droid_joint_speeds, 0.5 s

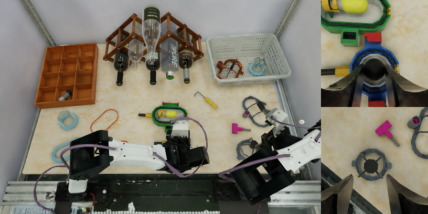R joints -63 66 51 -91 -48 -111, 150 -370 146, 58 49 -65, 64 -77 0, 50. L joints -81 112 72 -28 -59 -68, 194 -75 73, 87 -6 -49, -4 -100 7, 32. Camera -153 -37 957, 48 4 -87, 0 -100 -4

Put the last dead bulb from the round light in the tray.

[0.00, 0.00, 0.00, 0.00, 0.00, 0.00, 0.43, 0.00, -0.08, -0.03, 0.07, 0.01, 0.11, 1.00]
